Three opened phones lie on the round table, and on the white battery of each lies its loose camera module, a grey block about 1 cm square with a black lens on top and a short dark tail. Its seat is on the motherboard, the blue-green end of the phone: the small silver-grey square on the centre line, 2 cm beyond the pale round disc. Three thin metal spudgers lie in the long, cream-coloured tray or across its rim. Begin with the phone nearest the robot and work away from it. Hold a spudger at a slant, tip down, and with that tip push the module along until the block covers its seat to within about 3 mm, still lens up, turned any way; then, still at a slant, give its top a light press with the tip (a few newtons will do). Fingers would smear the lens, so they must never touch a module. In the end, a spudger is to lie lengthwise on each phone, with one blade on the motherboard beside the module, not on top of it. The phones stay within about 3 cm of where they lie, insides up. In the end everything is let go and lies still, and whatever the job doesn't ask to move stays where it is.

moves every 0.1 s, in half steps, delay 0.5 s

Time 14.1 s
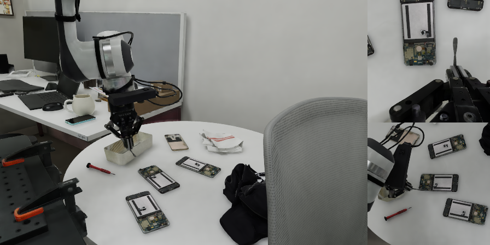C521 R461593432516597484418504443004e433431390

R530510417525494521496
R528518420525494521496
R523526435526494520496
R516528459522494515496
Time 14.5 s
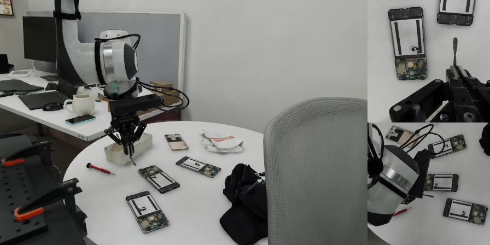C521 R463593421509599492417503445004e439429383

R511538478518494513496
R507540495516494512496
R507542504515494510496
R513540509514494507496
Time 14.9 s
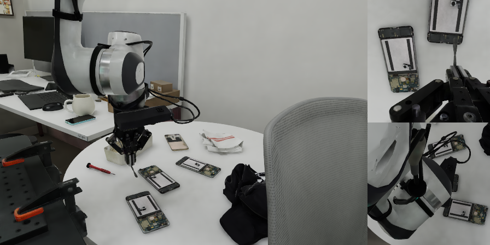C521 R466594408499600503416501445004e448430371

R518536509511494505496
R521536512511494505496
R520536514510494503496
R521536512510494503496e534548472
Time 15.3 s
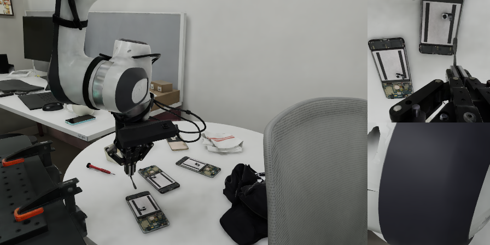C521 R467597401492599511416499445004e456433359

R519534512508494502496
R518532513508494502496
R518528513506494501496
R521524512506494501496
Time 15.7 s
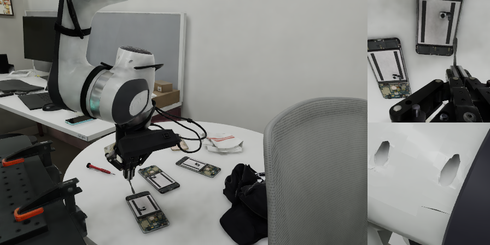C521 R466599401488598516416499445004e461437353

R521520512504494500496
R519518512503494499496
R518518509503494499496
R518518509501494498496
